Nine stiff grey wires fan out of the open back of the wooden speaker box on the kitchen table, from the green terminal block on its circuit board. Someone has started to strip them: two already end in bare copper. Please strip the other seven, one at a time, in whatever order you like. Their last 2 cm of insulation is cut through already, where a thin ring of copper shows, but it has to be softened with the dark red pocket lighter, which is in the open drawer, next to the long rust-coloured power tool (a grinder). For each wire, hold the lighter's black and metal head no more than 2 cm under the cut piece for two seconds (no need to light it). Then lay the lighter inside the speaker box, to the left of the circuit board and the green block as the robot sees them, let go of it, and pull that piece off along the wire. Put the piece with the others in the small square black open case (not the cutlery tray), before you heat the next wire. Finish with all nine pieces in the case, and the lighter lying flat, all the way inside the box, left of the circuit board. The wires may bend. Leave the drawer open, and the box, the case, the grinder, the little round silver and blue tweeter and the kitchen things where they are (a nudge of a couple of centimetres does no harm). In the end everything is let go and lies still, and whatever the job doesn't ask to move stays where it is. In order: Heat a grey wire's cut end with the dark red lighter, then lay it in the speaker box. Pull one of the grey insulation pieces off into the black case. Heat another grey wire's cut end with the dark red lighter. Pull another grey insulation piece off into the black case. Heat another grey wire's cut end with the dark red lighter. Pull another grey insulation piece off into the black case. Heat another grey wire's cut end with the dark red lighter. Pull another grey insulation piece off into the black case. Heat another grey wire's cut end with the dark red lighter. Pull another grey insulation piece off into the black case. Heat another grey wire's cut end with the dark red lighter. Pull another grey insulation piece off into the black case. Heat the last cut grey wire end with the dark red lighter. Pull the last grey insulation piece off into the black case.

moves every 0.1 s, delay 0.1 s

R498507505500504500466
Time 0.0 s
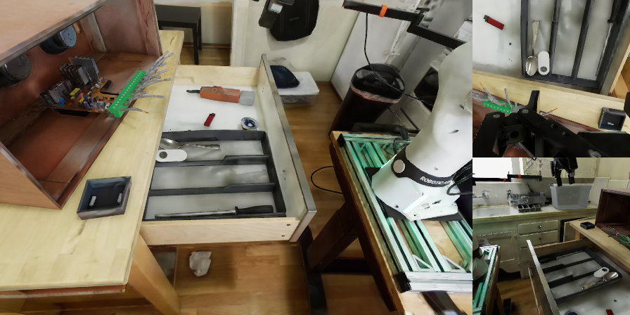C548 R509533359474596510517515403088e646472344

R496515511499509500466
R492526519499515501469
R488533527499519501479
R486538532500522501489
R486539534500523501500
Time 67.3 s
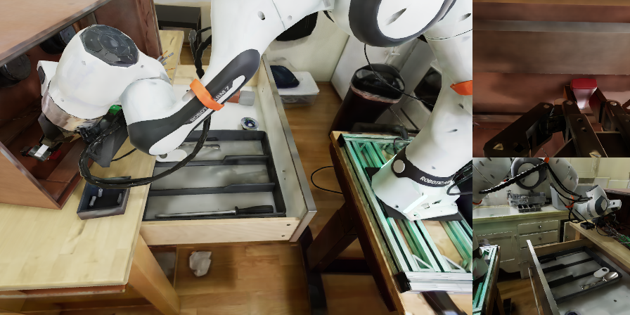C548 R398600337431572507490500401023e549518348

hold
R503493501
R505486501
R517480500
R530475499
R543471499
R553470502
R562461509
R569454515
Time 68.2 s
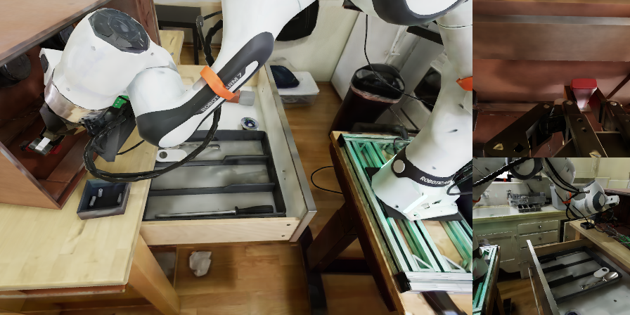C548 R404592335430571506491500400023e554510347

R558463514
R562461517
R564460519500500499490
R563464525500498498490
R562467529500496498490
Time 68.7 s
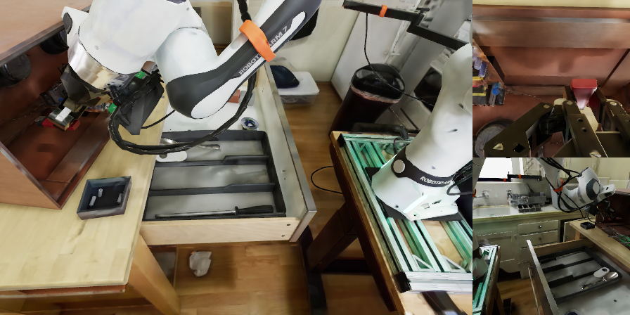C548 R418578340430571507490500401023e567493349

R558472531500495497490
R552481534501493497490
R547488537501491497490
R542493538502490497490
R538497541502490497490
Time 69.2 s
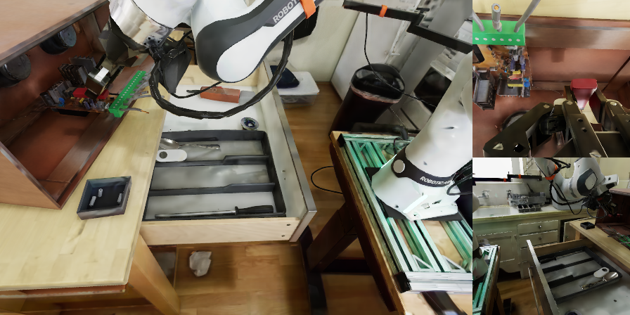C548 R431569353432573502495498400023e580483357

R535499542502490497490
R533500541503489497490
R531501540503489496490
R529503539503489496490
R527505537502489496490
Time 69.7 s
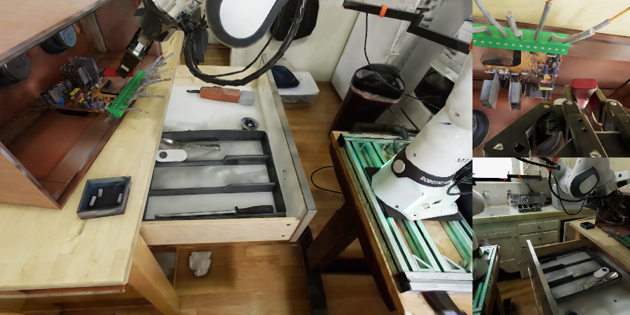C548 R440567371434575496506499400023e589481369

R525506537502488496490
R525506537501488496490
R523505536501488496490
R522502537501488496490
R520501537501488496490
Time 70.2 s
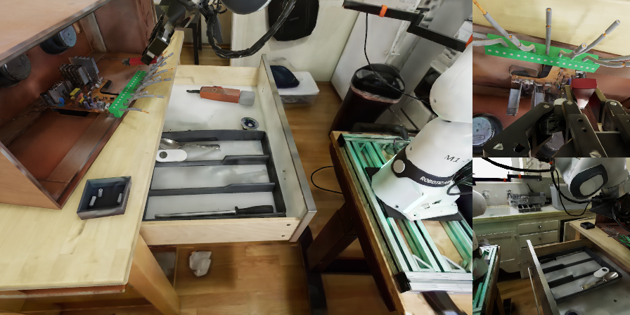C548 R448568389437577490517501401023e597483381

R519500536500488496490
R519500536500488496490
R519499536500488497490
R519499536500488497490
R519499536501487497490
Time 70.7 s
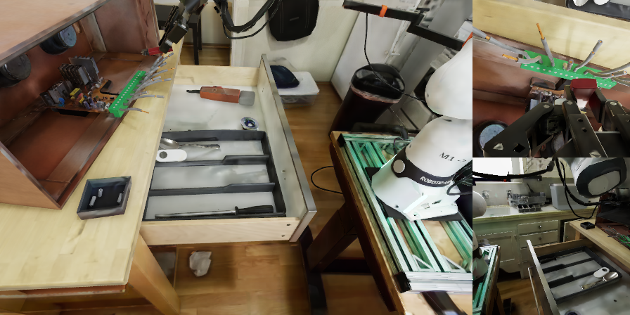C548 R454568406442580484528501404023e602488390

R519499536501487497490
R518498536501488497490
R519498537501488497490
R519498538502488497490
R519499540502488496490
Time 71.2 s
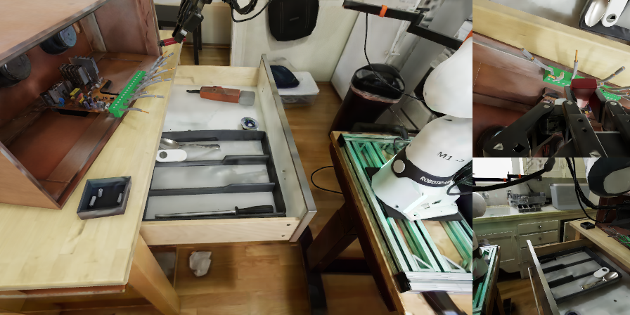C548 R461568422446581477539500408023e606493398

R519501541503488496490
R519502543503488496490
R518502543504488496490
R516513540504489496490
R513523536504490496490
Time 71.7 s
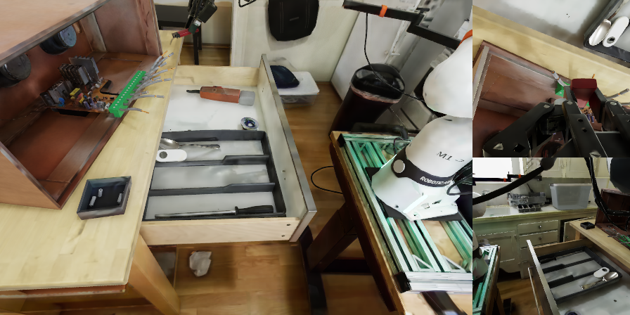C548 R468568439451582471550499413023e606499404

R510529530504491496490
R505537519503493496490
R502542511503495497490
R501546504503496497490
R500543501504497497490
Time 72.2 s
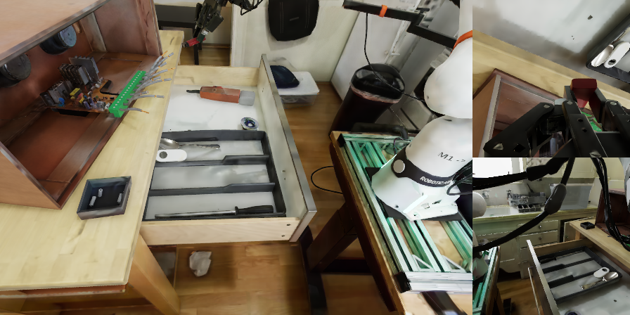C548 R471580448454583467556498417023e604507409

R498540502505498498490
R493525498505498499490
R490512494505498499490
R487501491505498499490
R486495491506499498490
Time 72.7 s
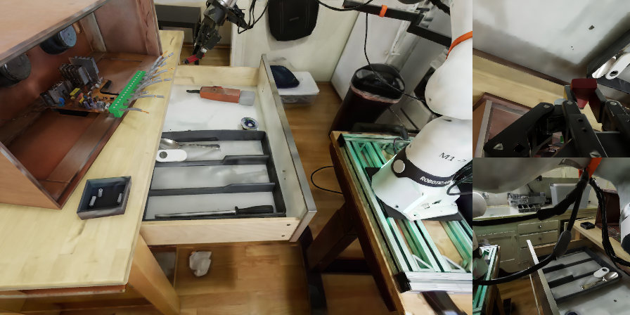C548 R469592446455583466557497418023e601512411

R485493492506499498490
R485493493505500498490
R490495497505501497490
R492493498505501497490
R492491498505502497490
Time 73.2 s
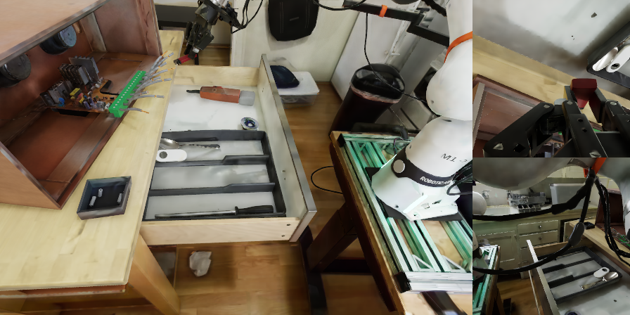C548 R463590442455582465559498419023e598513410

R493488498505502497490
R494487498505501497490
R497489499505501497490
R501492501504501496490
R504494501504501496490
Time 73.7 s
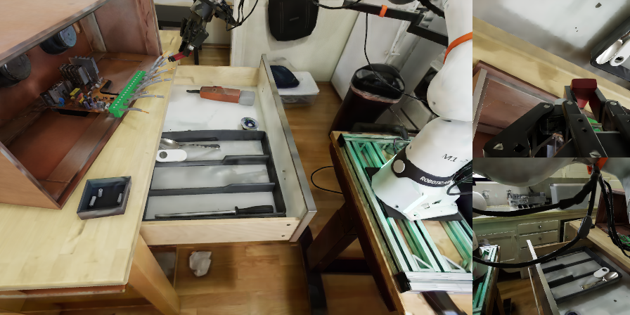C548 R459587440454582466559499419023e595513409

R505495502504501496490
R506496501504501496490
R506496501504501496490
R506497500504500496490
R506498499503500496490
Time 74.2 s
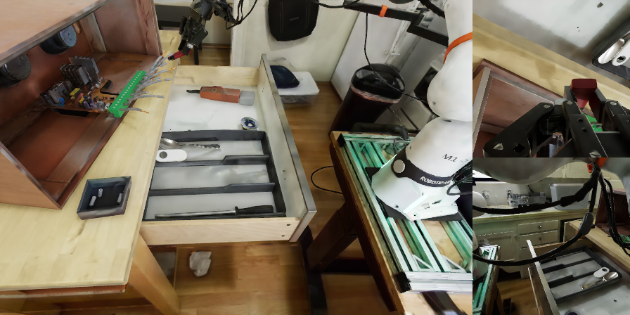C548 R459586441454583468558500418023e595512409

R505500499502500497490
R504502499
R503502499
R502502499
R501502499
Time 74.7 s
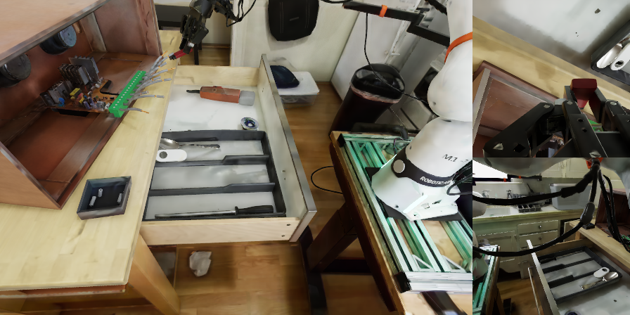C548 R460585441457585470558500418023e595510408

hold
hold
hold
hold
hold
hold
